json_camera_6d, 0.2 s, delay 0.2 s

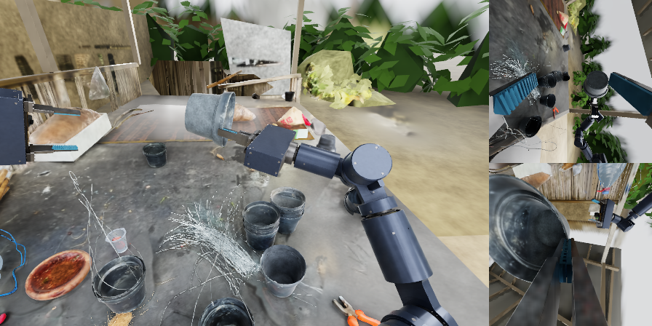R -49 -73 558, -92 -31 24, -36 44 -82, 1. L -418 -78 566, 72 -5 70, 38 -81 -45, 92. Base. Camera 774, 1 -87 -50
{"right": {"position": [-0.049, -0.073, 0.558], "rotation": [-0.149, 0.845, 0.513, -0.359, 0.437, -0.824], "gripper": 0.001}, "left": {"position": [-0.418, -0.078, 0.566], "rotation": [-0.583, -0.589, 0.560, 0.382, -0.807, -0.451], "gripper": 0.092}, "base": [0.000, 0.000, 0.000]}

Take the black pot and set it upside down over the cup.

{"right": {"position": [-0.066, -0.079, 0.557], "rotation": [-0.163, 0.840, 0.518, -0.364, 0.437, -0.823], "gripper": 0.000}, "left": {"position": [-0.303, -0.103, 0.567], "rotation": [-0.583, -0.541, 0.606, 0.263, -0.832, -0.489], "gripper": 0.092}, "base": [0.000, 0.000, 0.000]}
